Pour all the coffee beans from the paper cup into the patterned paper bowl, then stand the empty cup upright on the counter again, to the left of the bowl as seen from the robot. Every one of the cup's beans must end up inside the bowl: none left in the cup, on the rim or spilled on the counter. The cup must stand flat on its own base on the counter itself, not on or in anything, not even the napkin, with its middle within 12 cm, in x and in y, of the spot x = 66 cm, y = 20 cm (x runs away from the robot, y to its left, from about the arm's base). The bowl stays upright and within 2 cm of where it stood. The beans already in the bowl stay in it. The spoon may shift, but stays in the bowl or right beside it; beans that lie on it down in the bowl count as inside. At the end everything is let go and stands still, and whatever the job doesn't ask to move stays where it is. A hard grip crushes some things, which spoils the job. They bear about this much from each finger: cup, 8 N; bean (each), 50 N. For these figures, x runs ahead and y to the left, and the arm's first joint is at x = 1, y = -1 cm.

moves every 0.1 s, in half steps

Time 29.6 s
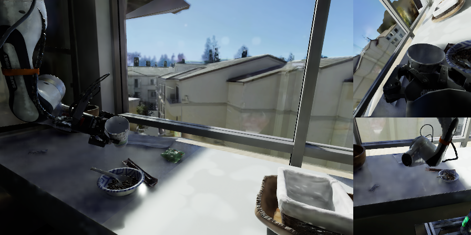C512 R447560431590536526500559419078e405438347

R449520579464494489500
R448524577461494489500
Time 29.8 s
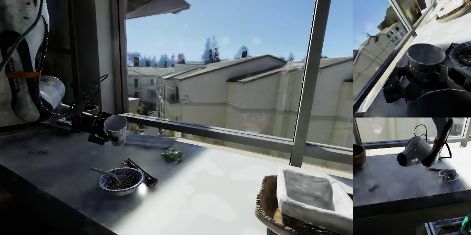C512 R444560436590535527505552415078e405440351

R453524568465496491500
R451528569461494489500
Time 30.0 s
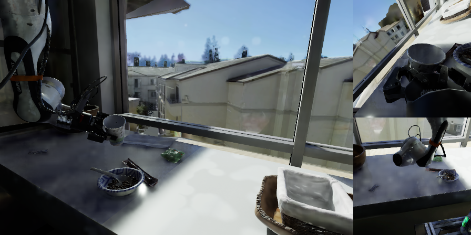C512 R441561442590535527509545411078e405443355

R450532570458494489500
R460528554465496491500
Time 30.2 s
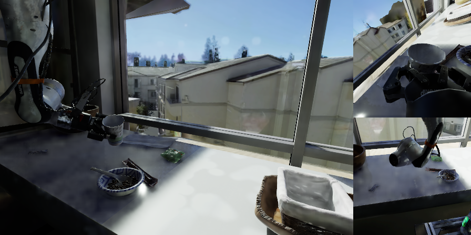C512 R438563447590535527514537408078e405446359

R460536554462496490500
R458540552458494489500
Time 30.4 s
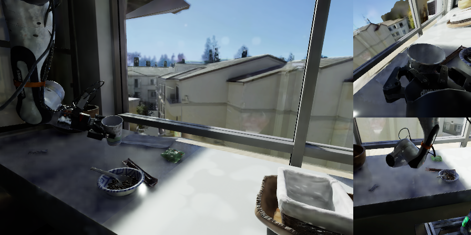C512 R435564451590534528518529406078e404449362

R460548551453492486500
R461554547453492486500
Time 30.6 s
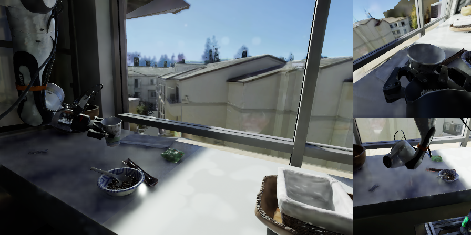C512 R432567455590534528522519404078e404452366

R471546533464498489500
R480548523471500491500
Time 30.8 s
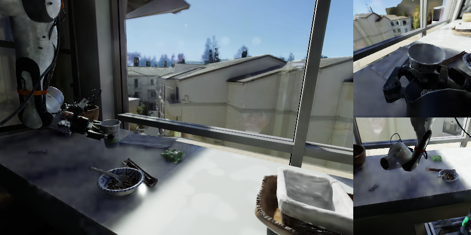C512 R431569458590534527525511404078e403455369

R488544516476502494500
R491538511479502494500
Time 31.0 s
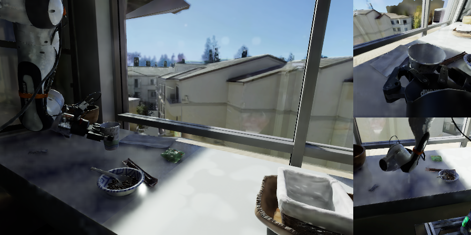C512 R429573459590534527526505404078e403459371

R494534505486504496500
R496530501492504497500
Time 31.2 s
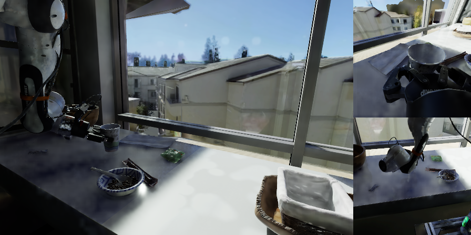C512 R429575460590534526527502404078e403460373

R496526498495504497500
R499524498495504497500
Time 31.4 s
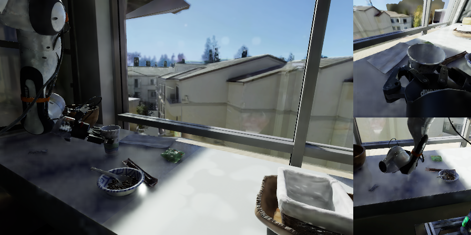C512 R429577460590535526527502404078e403461373

R497522500495504497500
R497516500497504497500
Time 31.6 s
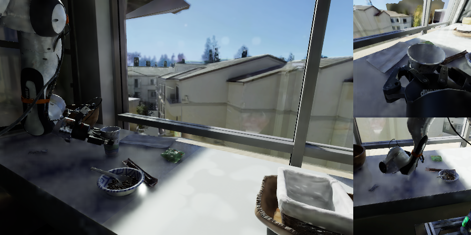C512 R429578460590535525526501404078e403462374

R501516502
R504516502
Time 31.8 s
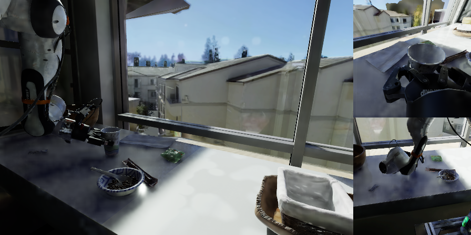C512 R430579460590535525526501404078e403463374

R504512502
R501510502
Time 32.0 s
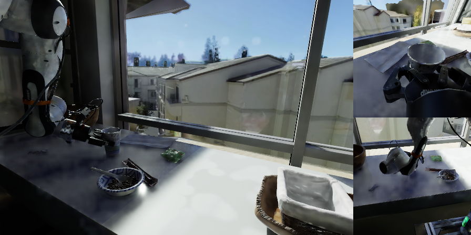C512 R430579460590535525526501403078e403463375

R498508501
R496506501
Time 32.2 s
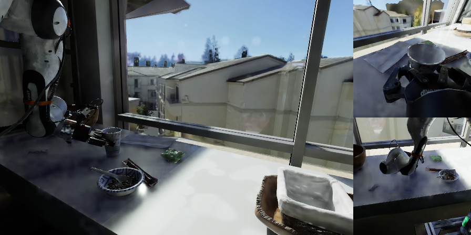C512 R430579460591535525526501403078e403464375

R496506501
R497506500
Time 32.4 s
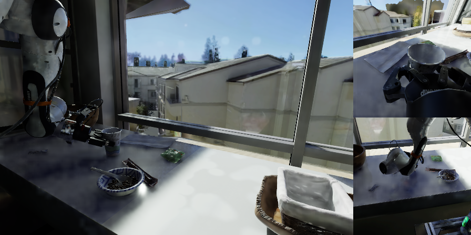C512 R430580460591534525526501403078e402464375

R496506498
R497504497
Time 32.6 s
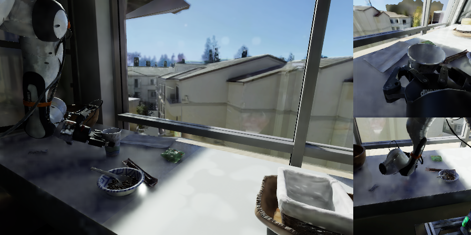C512 R430580460591533524526500403078e402465376

hold
hold
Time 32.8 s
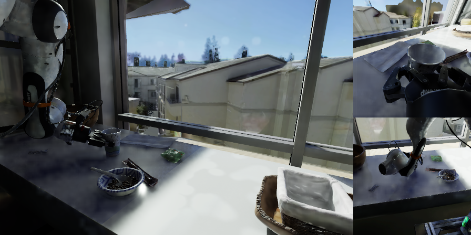C512 R430580460591533524525500403078e402465376

hold
hold
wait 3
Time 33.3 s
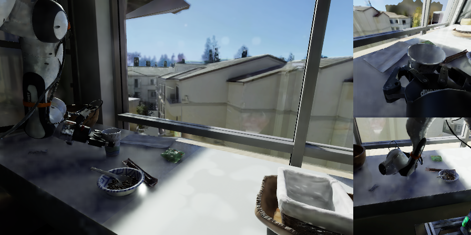C512 R430580460591533524525500403078e402465376

R500500497498500501510
R500500497498500501510
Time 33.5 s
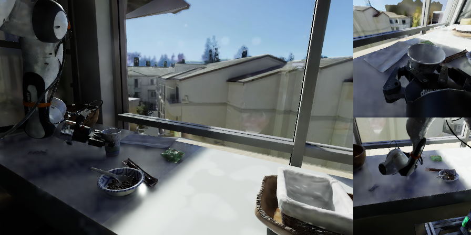C512 R430580460591533523525500403083e402465376

R500500497498500501509
hold
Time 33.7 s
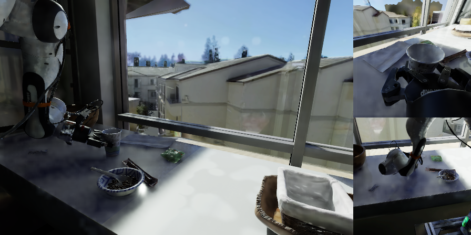C512 R430580460591534523525500403088e402465376

hold
hold
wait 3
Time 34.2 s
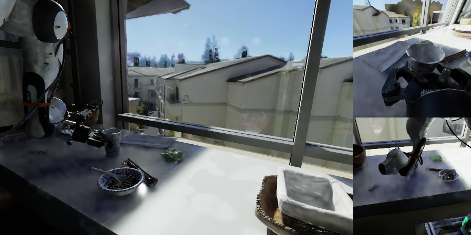C512 R430580460591534523525500403088e402465376

hold
R479494489
